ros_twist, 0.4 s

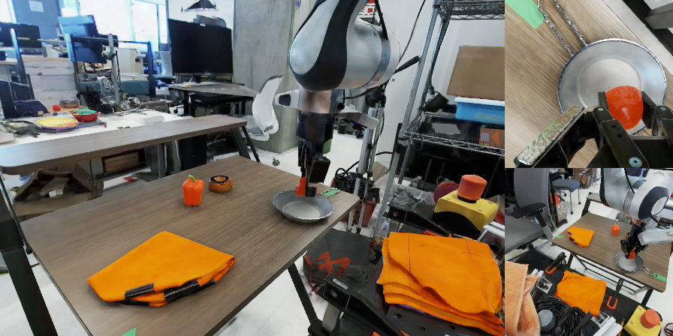R 535 -100 66, -2 0 -100, -72 69 1, 37. Camera 253 411 331, 61 -70 -37, -74 -67 5

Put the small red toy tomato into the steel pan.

twist: {linear: {x: 0.000, y: 0.000, z: 0.000}, angular: {x: 0.00, y: 0.00, z: 0.00}}
gripper: {position: 0.000}
